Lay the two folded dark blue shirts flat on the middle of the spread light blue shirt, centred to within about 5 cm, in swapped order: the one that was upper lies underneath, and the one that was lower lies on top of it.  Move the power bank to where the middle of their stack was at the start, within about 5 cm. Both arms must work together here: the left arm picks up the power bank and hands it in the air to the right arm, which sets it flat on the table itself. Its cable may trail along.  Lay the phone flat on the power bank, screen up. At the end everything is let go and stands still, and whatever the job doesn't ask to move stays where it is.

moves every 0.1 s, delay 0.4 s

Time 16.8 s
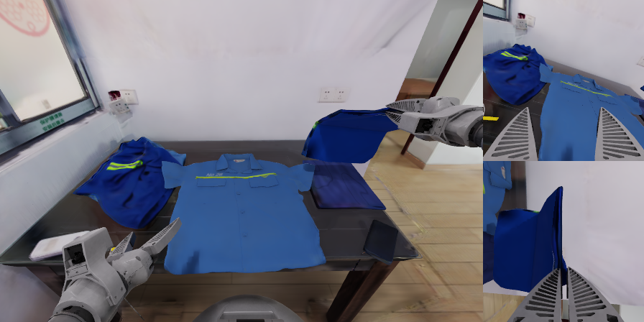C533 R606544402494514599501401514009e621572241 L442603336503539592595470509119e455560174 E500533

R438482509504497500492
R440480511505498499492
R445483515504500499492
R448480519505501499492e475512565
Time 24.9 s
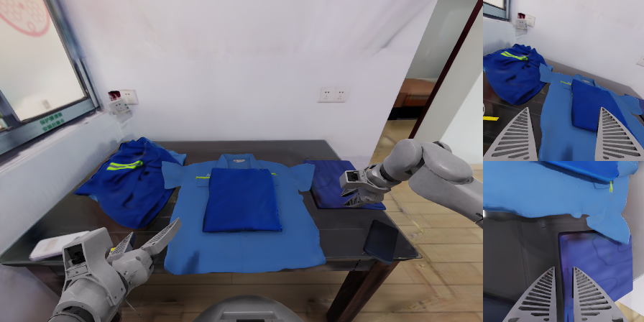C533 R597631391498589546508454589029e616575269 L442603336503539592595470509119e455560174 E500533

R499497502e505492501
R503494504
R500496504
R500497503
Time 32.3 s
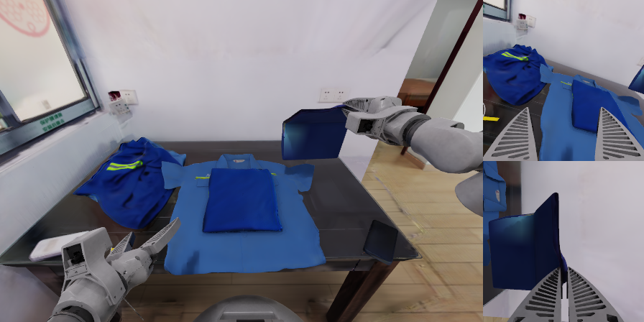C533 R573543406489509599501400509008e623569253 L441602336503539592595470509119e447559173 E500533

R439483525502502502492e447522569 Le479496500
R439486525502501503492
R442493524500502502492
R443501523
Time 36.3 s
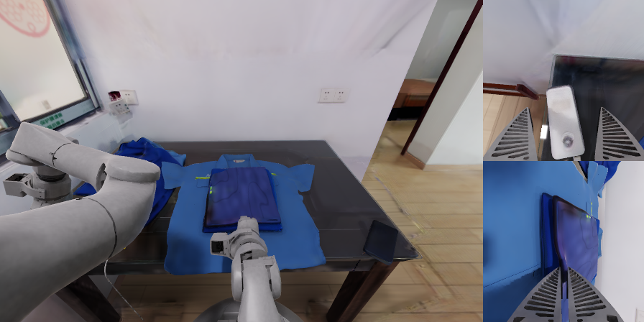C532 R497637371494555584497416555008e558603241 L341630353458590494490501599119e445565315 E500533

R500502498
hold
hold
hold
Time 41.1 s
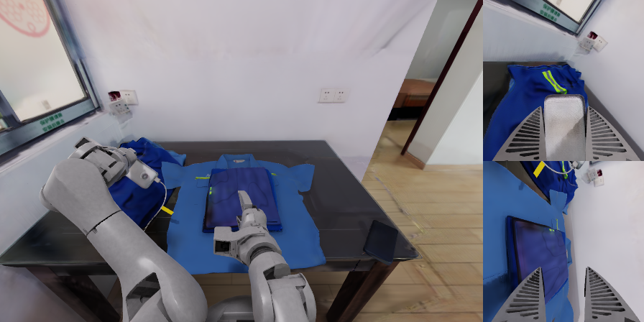C532 R493609368480532593509406534080e567601231 L394593403467549581559444558077e462595278 E500533

R463471544505499514508 L563493527506513484490
R473478532504499510505 L560493526506512484490
R481484523503499507500 L559492525506512484490e493500503
R490493511501500504500 L545493519505509488490e490502500
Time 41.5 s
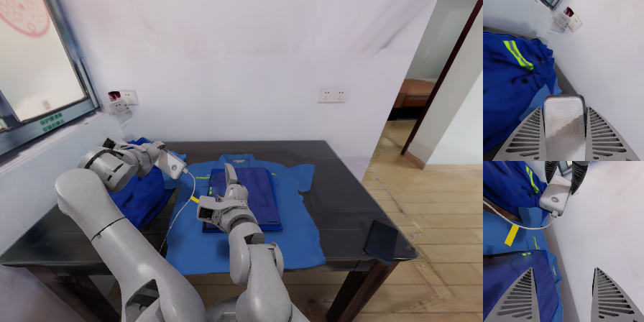C532 R479598386474518595529408526107e554602242 L419591413493543590556427539076e461596276 E500533

R496497504 L528496512503505493490
R498500501 L513498506502502496490
L507495503e495501499
L503495501e494501499
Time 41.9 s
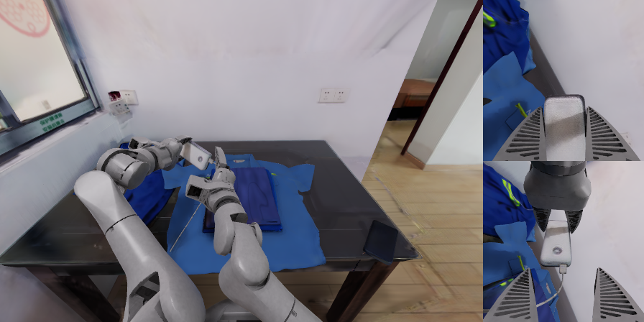C532 R469590397471510595541411522113e545601250 L443590423517535592544414525076e461595278 E500533

L502497501
L502497501
L503496501
L502496501
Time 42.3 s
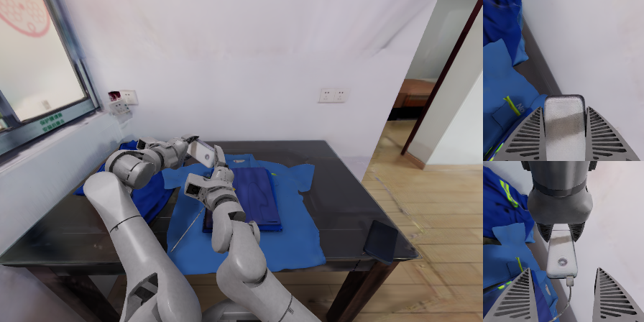C532 R469590398471510595541412521113e543600250 L447590425521532592541411522076e459596277 E500533

L501498501
hold
hold
hold
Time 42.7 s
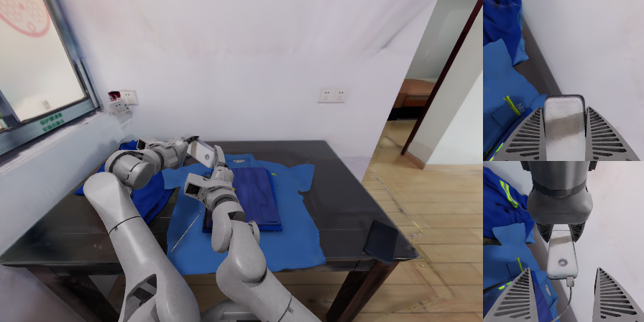C532 R468590398471510595542412521113e543600251 L447590425521532592541411522076e458596277 E500533

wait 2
R497500505
R494499510
R487498520500500499494
R482498527500499499494
R480496529500499499493
R481494527
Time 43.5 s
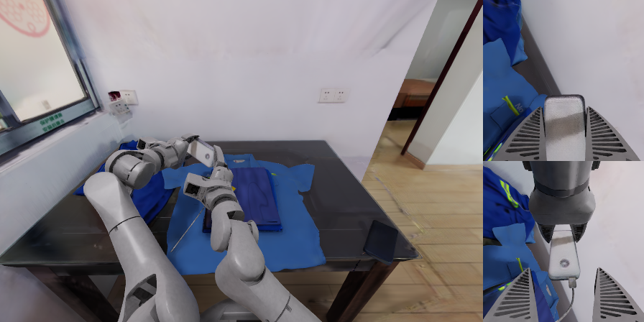C532 R468590399471510595542412522113e542600252 L448589425521532592541411521076e458596277 E500533

R485494520
R489495515
R493497509e500497514
R495497506e504498512
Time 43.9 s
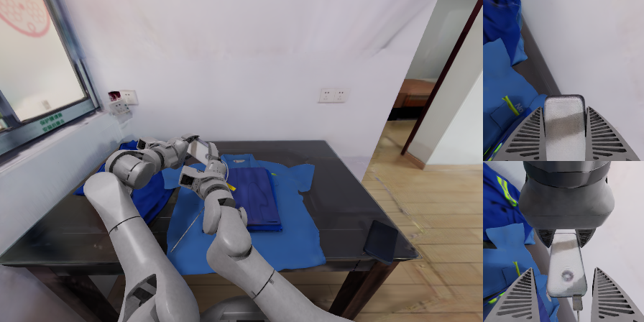C532 R461591409471512595540411523105e537597260 L448589425521532592541411521076e458596277 E500533

R500498504501500499460
R501499502501500499460
R499501500500500500460
R499500500500500500460
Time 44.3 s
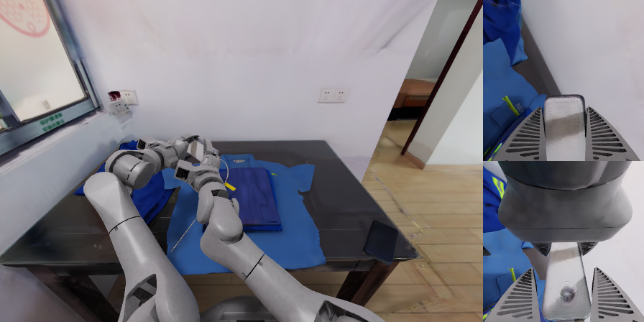C532 R457590414471511595541412523104e533594266 L448589425521532592541411521076e458596277 E500533

R500500500500500500460
R500500499500500500460
hold
hold
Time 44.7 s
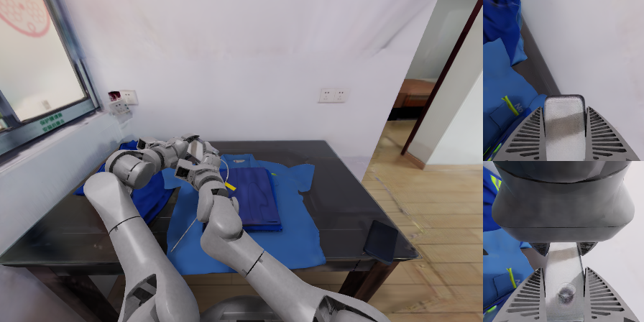C532 R457589415471511595540411522073e534594267 L448589426521531592541411521076e458596277 E500533

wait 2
L500500500499500501532
L500500500499500501532
L500499500500500500529
L500501499500500500507
hold
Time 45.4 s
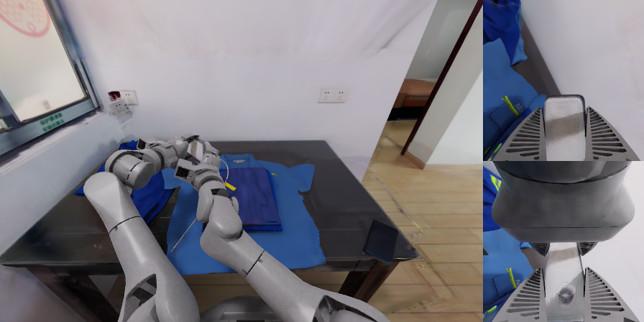C532 R457589415471511595540411522073e534594267 L448589426521532592541411521077e458596277 E500533

hold
hold
hold
L497498494
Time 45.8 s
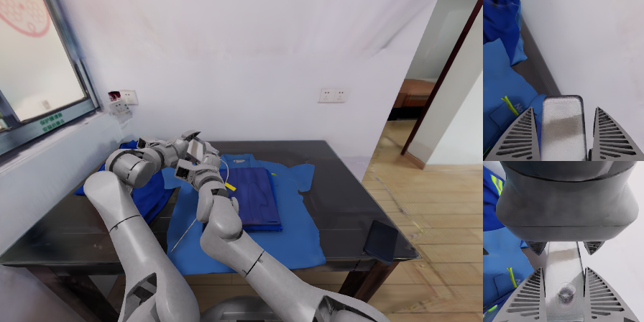C532 R457590415471511595540411522073e534594267 L448589426521532592541411521107e458596277 E500533

L494496489
R506501502 L489491478e489506488
R513501504 L486487470e485508484
R529504507500500501490e522508502 L479489466
R542507509499501503490e529511499 L479488465
R556509510499502506490 L487490474e482506485
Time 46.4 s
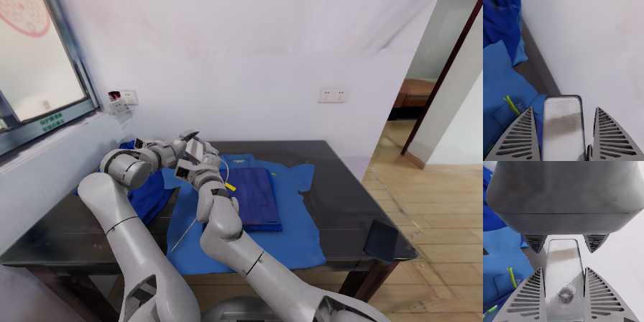C532 R458590415471511595540411522073e535594267 L447587422522531592541411521107e458596276 E500533

R561510508499502510490 L491493483e472507481
R564512506499503511490 L491501491
R564514505499503512490 L495503497
R564513504499503513490 Le481502491
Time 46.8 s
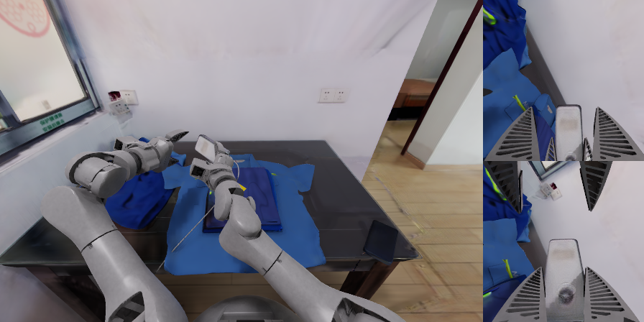C532 R470591418472510595544413523073e542597267 L441581409522531592541411521107e454599271 E500533

R564513504499503513490 Le475502488
R564513504499503513490 L496502499
R564512505499503512490 L497501499
R564512505499502512490 Le478500491
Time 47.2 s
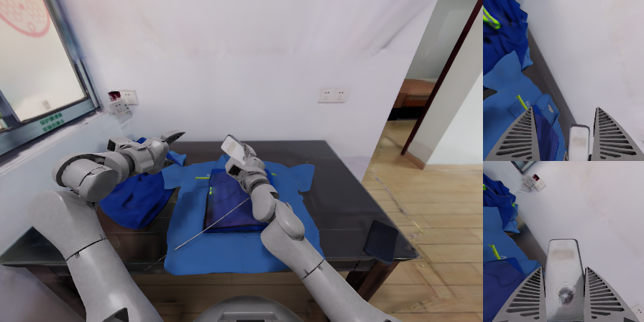C532 R497595422474507596559422522073e553601261 L440580406522532592541411521107e448600266 E500533

R564514505498502512490 Le472499488
R563515506496504512490 L498503499
R562515507494505513490 L501501500
R562516508490508513490 L502499500e481498493
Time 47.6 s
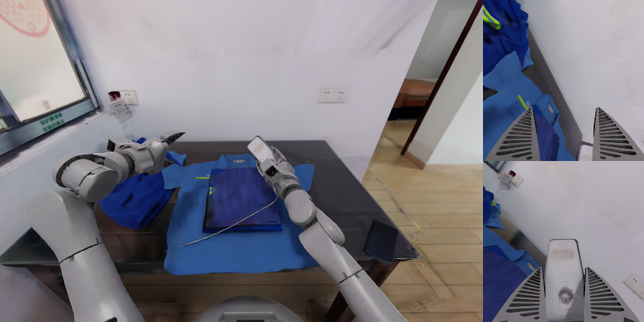C532 R524599424478504597574435519073e561602257 L439580406521532592541411521107e443601264 E500533

R563518508486510513490 L502499500e478498491
R561517509484511514490 L498502500
R562512512484511514490
R561511513484511514490 L502500500
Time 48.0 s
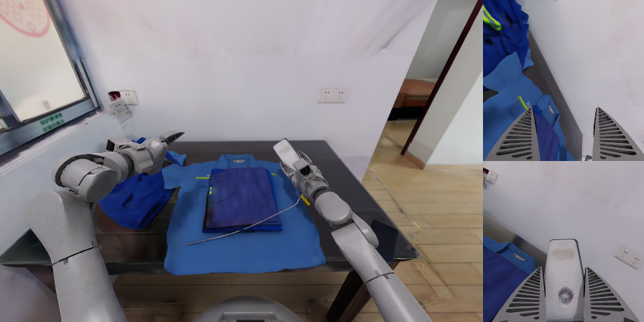C532 R551604428484508598585451518073e566602258 L439580406521532592541411521107e438601261 E500533

R562510513484511513490 Le481497493
R561511513483511513490 Le479496492
R563511513483511514490 L497501500
R557512514486511513490
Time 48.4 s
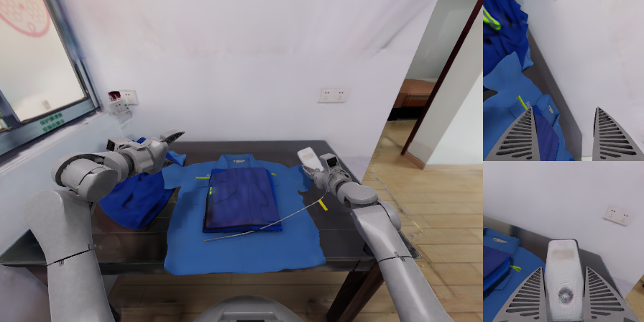C532 R578614431496529596595472513073e566600266 L439580406521532592541411521107e433600259 E500533

R551514514488510511490
R533524511492505508490 Le482495494
R523529509496503504490 Le479494493
R511534507 L497502499
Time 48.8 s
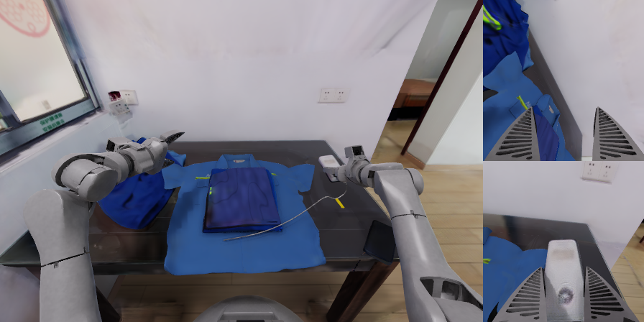C532 R604622435504552585600491501073e571593285 L438580406521532592541411522107e429600258 E500533

R507533505
R503526504
R501519503 Le483494495
R499508504 Le481493494
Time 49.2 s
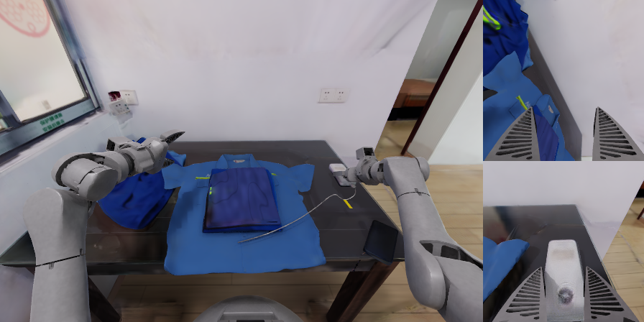C532 R617634438505562578600499494073e574584297 L438580406521532592541411521107e425598256 E500533

R499503503 L497502500
R499502501
R499502500
R499502500
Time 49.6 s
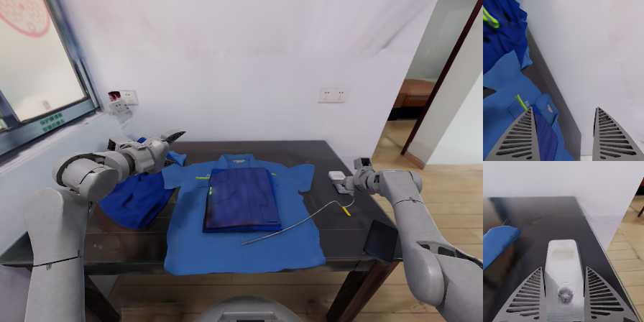C532 R619645439505562578600499494073e574584297 L439580406521532592541411521107e423598256 E500533

R499502500
R499502499
hold
hold
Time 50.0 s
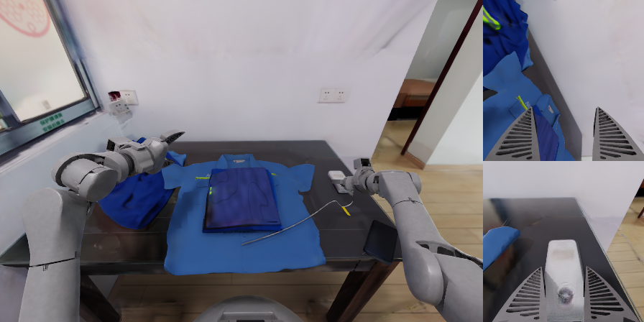C532 R619645440505561579600499494073e574584298 L439580406521532592541411521107e421597255 E500533

hold
R500501499500500501536
R500501499500500501536
R500501500500500500532
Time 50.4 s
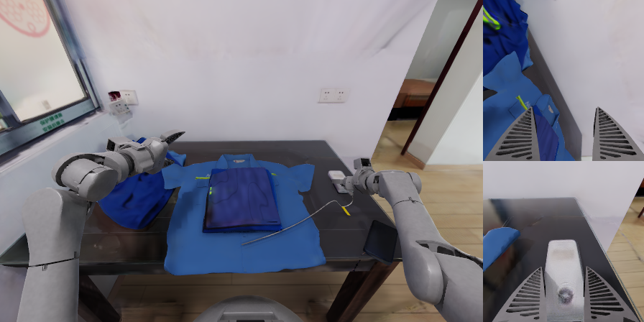C532 R619645440505561579600500494073e574584298 L439580406521532592541411521107e420597255 E500533

R500499500500500500507
hold
hold
hold
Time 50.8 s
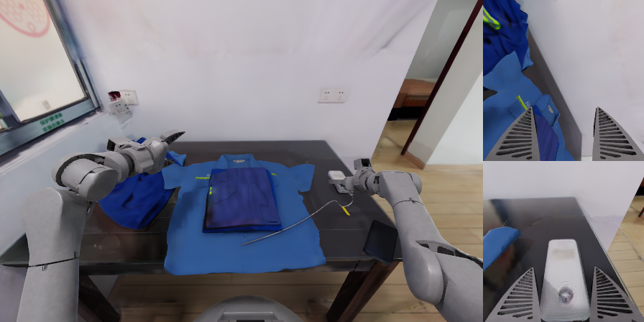C532 R619645440505561579600500493104e574584298 L439580406521532592541411521107e420597255 E500533

R500493495500500500505
R500487489500500500505
R500480477500500500505
R499474469
R499479472
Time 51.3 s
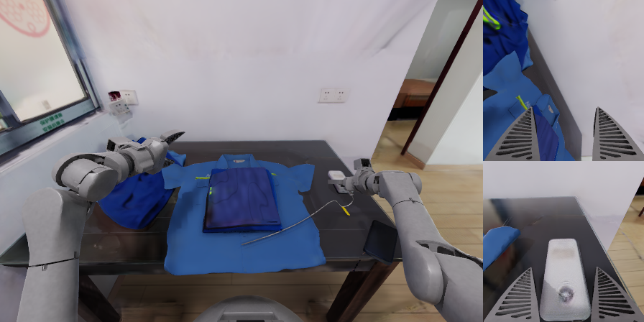C532 R618645439505561579600501493108e574584297 L439580406521532592541411521107e420597255 E500533

R500486479
R500494489
R500499495
R500501498
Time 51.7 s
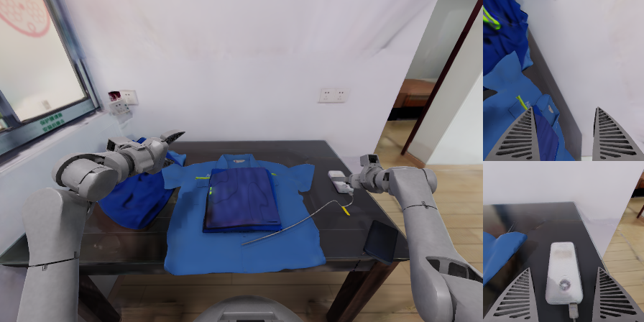C532 R618635431505561579600501493113e575589291 L439580406521532592541411521107e420597255 E500533

hold
hold
Re501501498
R500502497501501499500e500504494
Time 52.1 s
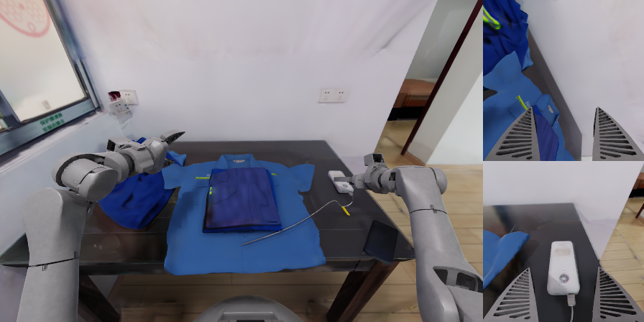C532 R618632427505561579600500493113e575591287 L439580406521532592541411521107e420597255 E500533

R502502494502503497500e497508487
R500503490503504496500e495511481
R499503486503504496500e494513475
R498503481504506496500e493515469
R498501477505507496500e492515464
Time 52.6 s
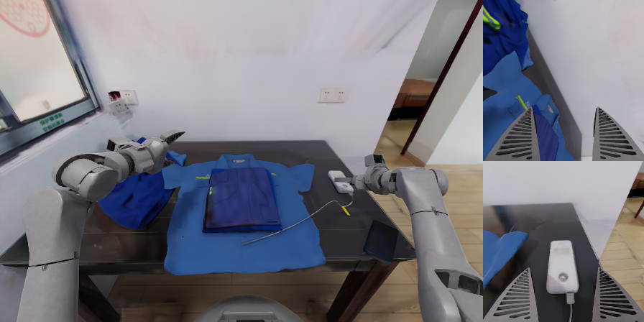C532 R619633426507560579600500492113e575592285 L439580406521532592541411521107e420597255 E500533

R497502470505508497500e491515459
R498500464504510498500e491513455
R497500458504511499500e491511453
R497498453504511499500e490509450
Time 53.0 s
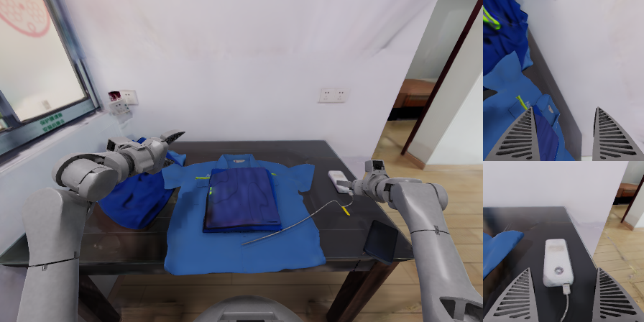C532 R620632420516555582599495484113e573597275 L439580406521532592541411521107e420597255 E500533

R498499448503512500500e490506449
R498499445502512502500e490502450
R499498443501512502500e490499452
R499498441500513503500e490497454
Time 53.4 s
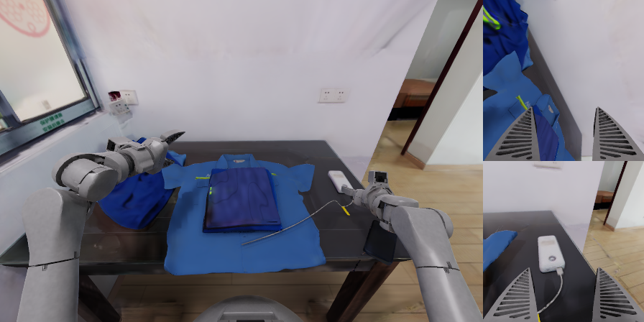C532 R620631406530549582595494469113e570601258 L439580406521532592541411521107e420597255 E500533

R498499443500512504500e491495457
R499499447499511503500e492493461
R499500452498510503500e494493467
R498499460498508503500e495493473
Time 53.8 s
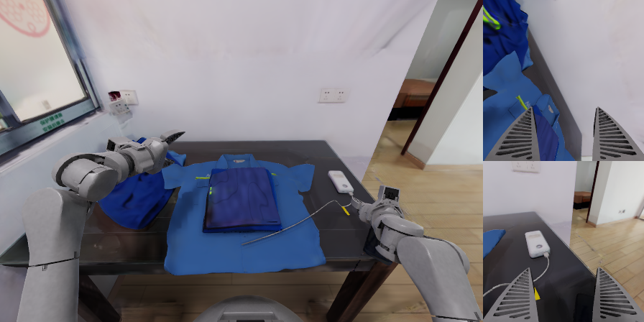C532 R620629384543548576588497452113e566602239 L439580406521532592541411521107e420597255 E500533

R499499470499505502500e495494479
R499500482500503502500e497496487
R499501492e499498494
R500500498
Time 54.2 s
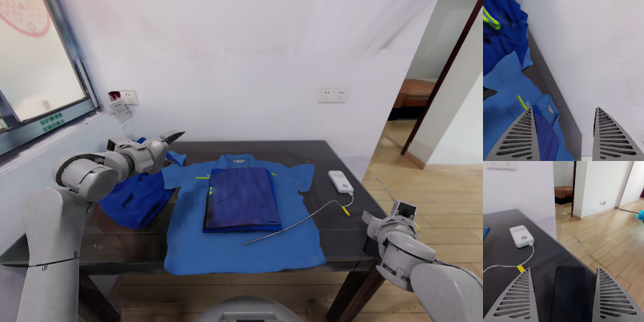C532 R621628363552551568580500440113e564600226 L439580406521532592541411521107e420597255 E500533

hold
hold
hold
R501505502499500501500
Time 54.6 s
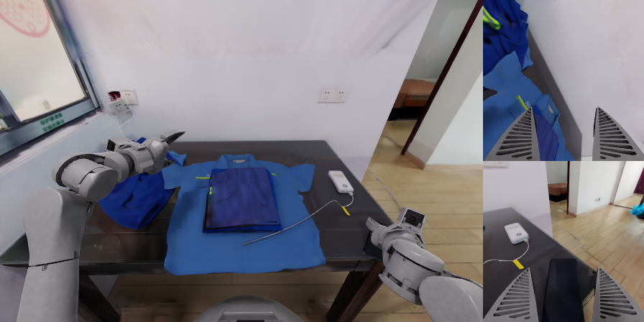C532 R620629357553553566577501437113e563599221 L439580406521532592541411521107e420597255 E500533

R501511503498500501500
R504521506496501502505e484505520
R504530510494500504505e480507529
R503532511495500505496
R504528510496501504500
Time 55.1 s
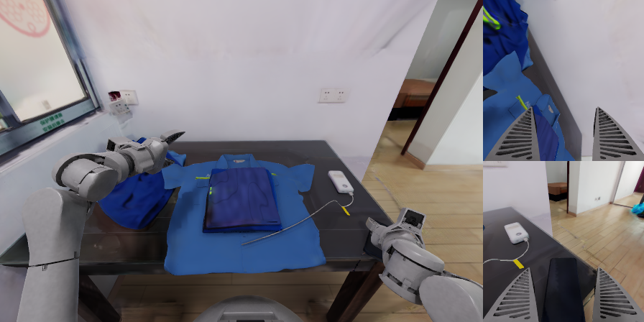C532 R620630357553554566577501437113e562599222 L439580406521532592541411521107e420597255 E500533

R504521506497501502500
R501515505
R500509503e490500504
R501504503e489500504
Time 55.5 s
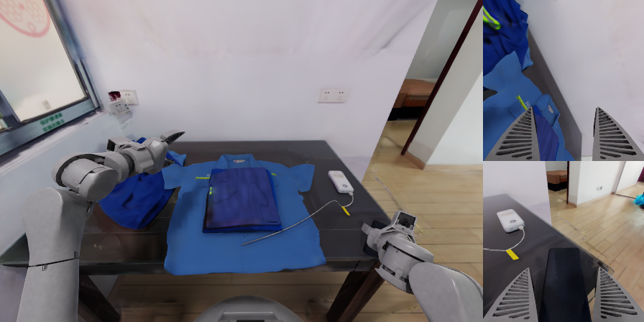C532 R622641360550561561577501436113e558601229 L439580406521532592541411521107e420597255 E500533

R499503501500500501460
R501501500500500500460
R501500501500500499460
R500500501500500499460
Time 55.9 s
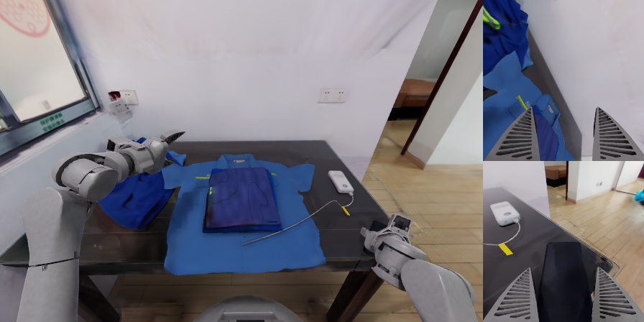C532 R622647361550562560577500436111e557601232 L439580406521532592541411521107e420597255 E500533

R501500501500500500460
R501500500500500500460
hold
hold
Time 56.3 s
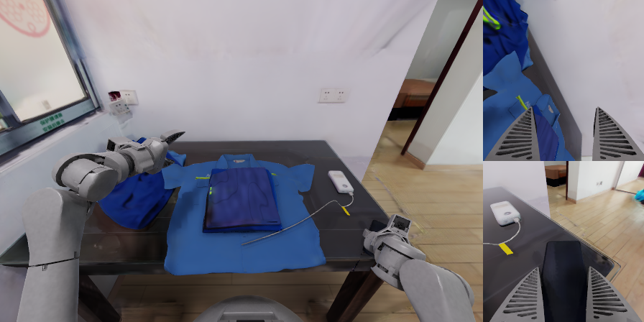C532 R622647361550562560577501436084e555601232 L439580406521532592541411521107e420597255 E500533

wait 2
R500494501
R500488502
R500477510500498500490
R499469517501496501490
R499469534501492500490
R499474546501489500490e522503543
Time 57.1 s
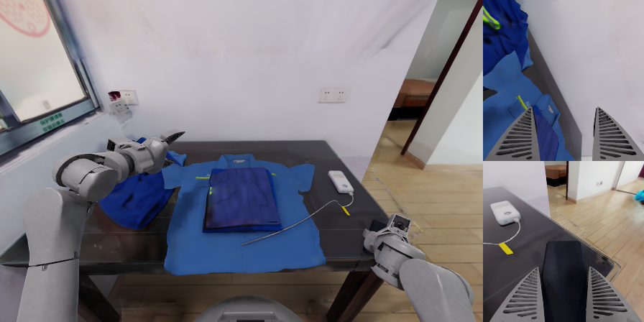C532 R622647361550563560577500436084e555601234 L439580406521532592541411521107e420597255 E500533

R498480559501485500490e535500546
R498484564501483500490
R501485566501483499490
R502485566501483499490
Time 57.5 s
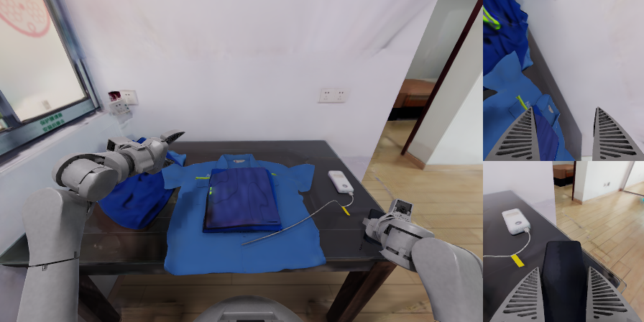C532 R622638370544563563582500442084e560602243 L439580406521532592541411521107e420597255 E500533

R500485566501483499490
R503482566502484499490e554470541
R505483565502485499490e548466542
R512483563502486498490
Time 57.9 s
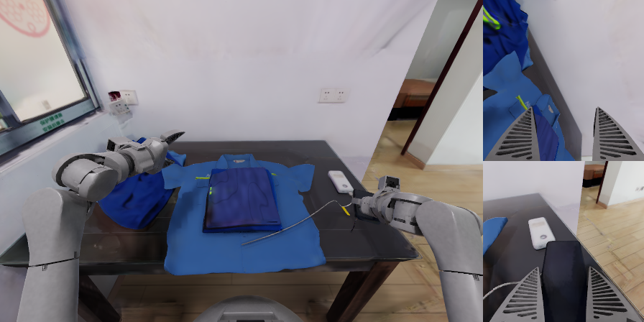C532 R619634395527564572593501463084e575600260 L439580406521532592541411521107e420597255 E500533

R511490559502490498490
R513495554502495498490
R508504544502498500490
R506507537
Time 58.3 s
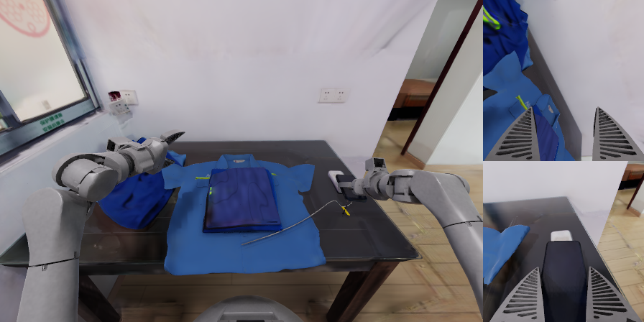C532 R615633420508564576599502488083e593590276 L439580406521532592541411521107e420597255 E500533

R502509525
R499507516
R500504508
R499502504
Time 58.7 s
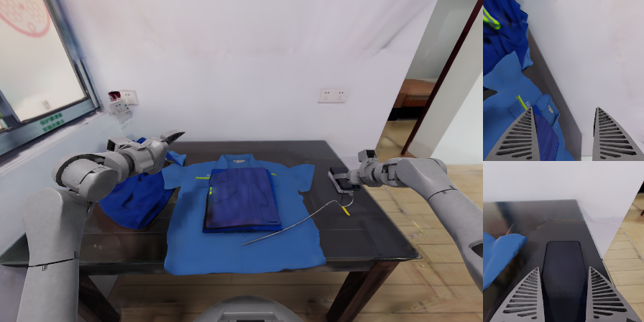C532 R618636438503564577600501495083e594580291 L439580406521532592541411521107e420597255 E500533

R499500502
R499499502
hold
hold
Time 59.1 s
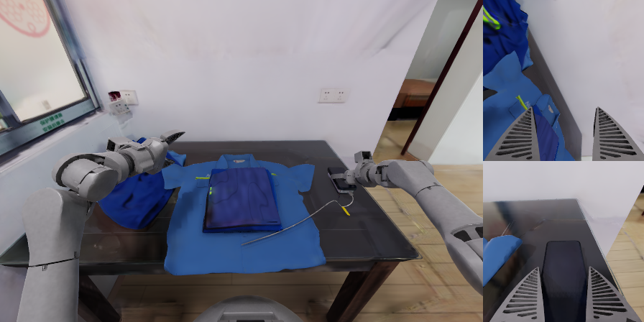C532 R619640443503563578600501495083e591578297 L439580406521532592541411521107e420597255 E500533

R499499501500499499531
R499499501500499499531
R500499500500500500528
R501499500500500500506
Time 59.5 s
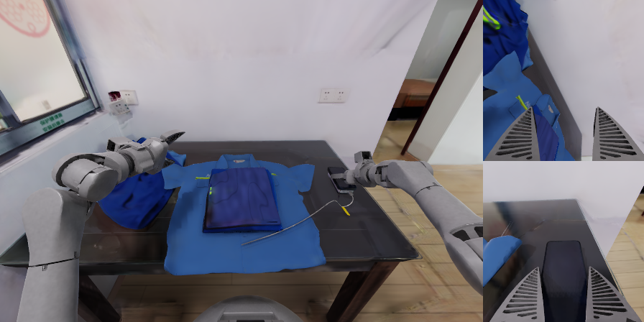C532 R619640443503563578600501495083e591578297 L439580406521532592541411521107e420597255 E500533

hold
hold
hold
R500495496
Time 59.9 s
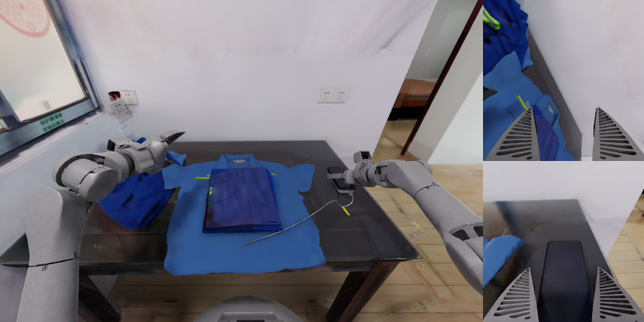C532 R618640443503563578600501496112e591578297 L439580406521532592541411521107e420597255 E500533

R500490491
R499481479
R498475470
R498471463
R497470459
